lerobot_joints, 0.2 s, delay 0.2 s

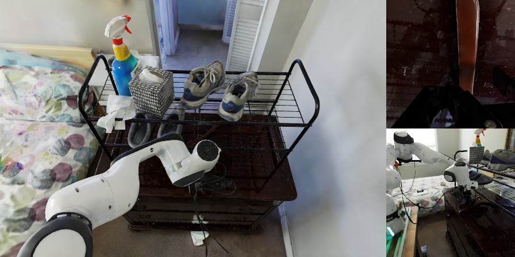R joints -101 -60 104 -133 91 126 -69, 543 27 24, 23 9 -97, -28 96 3, 49. Camera 133 13 903, 60 5 -80, 11 -99 1
{"j1.pos": -100.8, "j2.pos": -59.6, "j3.pos": 104.2, "j4.pos": -132.5, "j5.pos": 91.0, "j6.pos": 125.8, "j7.pos": -69.4, "grip.pos": 55}

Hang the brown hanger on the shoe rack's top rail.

{"j1.pos": -101.9, "j2.pos": -61.0, "j3.pos": 105.3, "j4.pos": -131.8, "j5.pos": 92.7, "j6.pos": 126.9, "j7.pos": -70.9, "grip.pos": 0}
